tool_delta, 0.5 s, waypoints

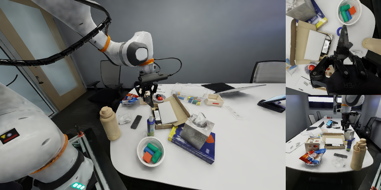R 17 314 451, 5 100 -5, -95 3 -32, 47. Camera 570, -2 53 85, 100 4 0

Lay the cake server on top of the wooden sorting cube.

R302438517494504526461
